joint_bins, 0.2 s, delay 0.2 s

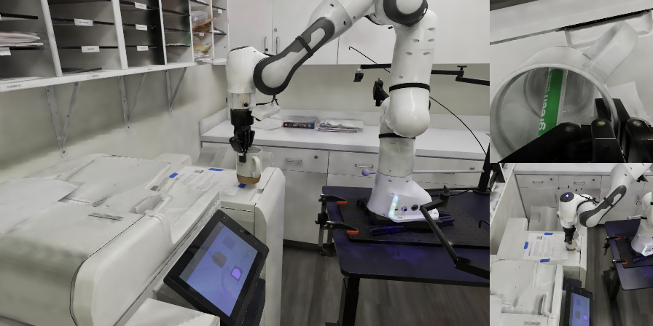R joints -5 -2 11 -132 1 130 27, 500 52 99, -2 1 -100, 39 92 0, 8. Camera 390 1055 454, 10 -93 -35, -99 -10 -1

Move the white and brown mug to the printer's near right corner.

128 124 124 124 129 128 95 0
